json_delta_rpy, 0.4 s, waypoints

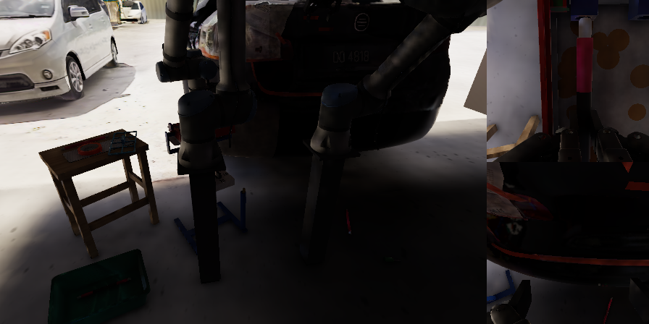R 381 -311 1031, 49 -1 -87, -1 -100 1, 88. L 352 215 611, 1 -7 -100, -92 -38 2, 13. Camera -888 276 1096, 85 -18 -49, -20 -98 0

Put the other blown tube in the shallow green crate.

{"left": {"position": {"x": 5.1, "y": -11.4, "z": 20.1}, "rotation": {"roll": -6.9, "pitch": -2.8, "yaw": 0.2}, "grip": 0.00}}
